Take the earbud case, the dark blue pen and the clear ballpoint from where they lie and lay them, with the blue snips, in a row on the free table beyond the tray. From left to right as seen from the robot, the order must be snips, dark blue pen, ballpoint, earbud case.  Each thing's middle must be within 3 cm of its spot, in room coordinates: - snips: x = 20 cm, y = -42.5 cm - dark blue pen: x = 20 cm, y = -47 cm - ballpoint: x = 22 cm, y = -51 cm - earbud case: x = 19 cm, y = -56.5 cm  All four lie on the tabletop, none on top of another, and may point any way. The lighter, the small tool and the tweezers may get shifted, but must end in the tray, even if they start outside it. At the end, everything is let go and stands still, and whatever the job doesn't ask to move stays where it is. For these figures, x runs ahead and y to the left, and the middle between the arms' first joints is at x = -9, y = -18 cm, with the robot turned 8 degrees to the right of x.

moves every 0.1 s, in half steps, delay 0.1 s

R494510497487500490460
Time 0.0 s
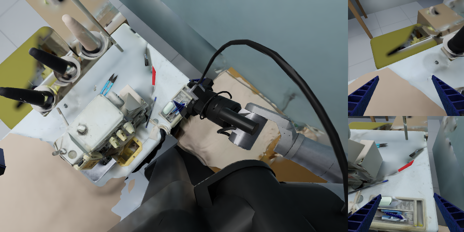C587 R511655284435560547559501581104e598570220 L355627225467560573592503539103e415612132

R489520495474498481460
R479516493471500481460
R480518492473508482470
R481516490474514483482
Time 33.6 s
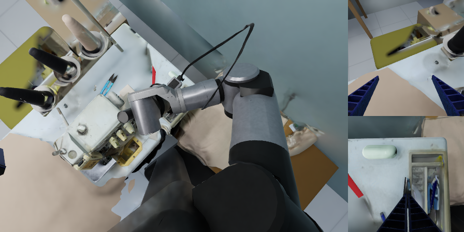C587 R502678280528590533576500436005e545598271 L355627225467560573592503539103e415612132

R511502491e502482516
R511502491500504500496e499478521
R507502496501502501496
R507502496499504501496
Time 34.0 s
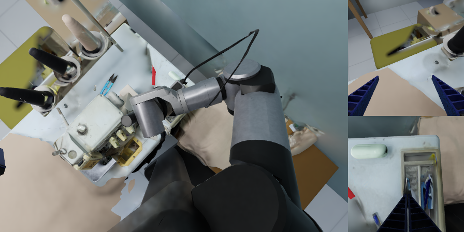C587 R504679277529590532575499433005e546596273 L355627225467560573592503539103e415612132

R507502496
R506500497e496484516
R503504500e492482517
R500504506
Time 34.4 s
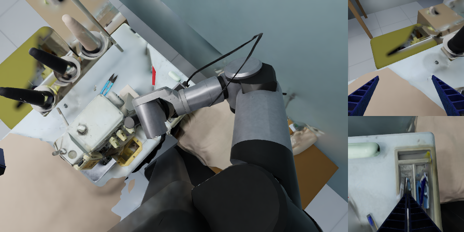C587 R506681275529591530573499432005e546595273 L355627225467560573592503539103e415612132

R499506504
R499508504
R497508503501502501496e489490511
R499508501e487486513
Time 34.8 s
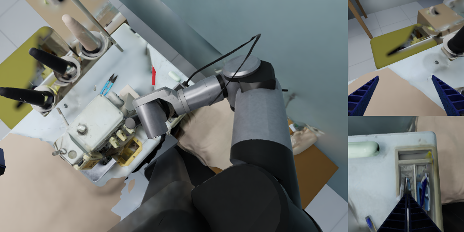C587 R506682275529591530573499432005e545594274 L355627225467560573592503539103e415612132

R500506508
R502508507
R500508506
R500508503
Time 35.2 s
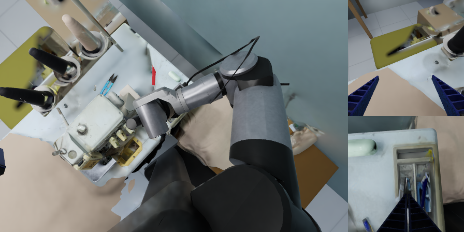C587 R506684275529591530573499432005e544593276 L355627225467560573592503539103e415612132

R499506501e489492509
Re489490509
R499498507
R500498506
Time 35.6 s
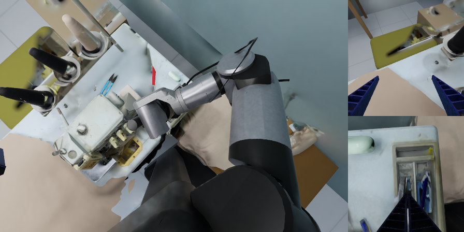C587 R506685275529591530573499432005e543592276 L355627225467560573592503539103e415612132

R500498506
R500498506
R499498504
R497498503
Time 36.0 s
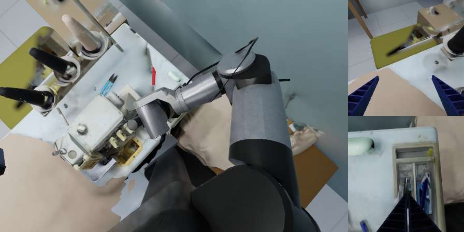C587 R506685275529591530573499432005e543592276 L355627225467560573592503539103e415612132

hold
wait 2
R500500500500500500514
R500500500500500500509
R500500500500500500506
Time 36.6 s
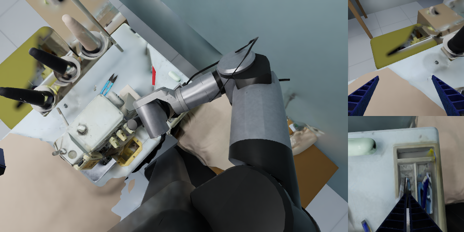C587 R506685276529591530573499432010e543592277 L355627225467560573592503539103e415612132

hold
hold
hold
R496476496
R489450492
